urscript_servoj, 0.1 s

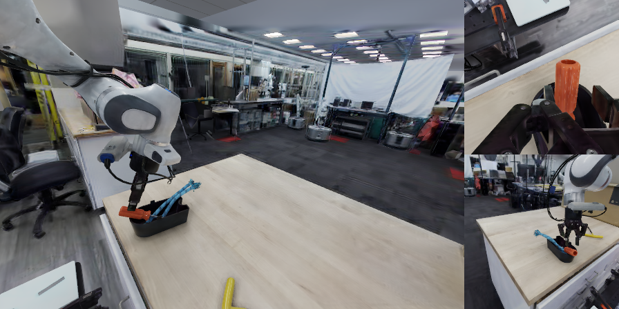R joints 5 -5 13 -140 18 117 29, 358 174 112, -33 15 -93, 40 92 0, 47. Camera 266 -346 463, 63 68 -38, 74 -67 5
servoj([0.0809, -0.0951, 0.2334, -2.4463, 0.3065, 2.0415, 0.5123])
rq_move(119)

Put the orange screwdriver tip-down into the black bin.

servoj([0.0755, -0.1723, 0.2231, -2.3795, 0.2854, 1.9081, 0.5397])
rq_move(4)
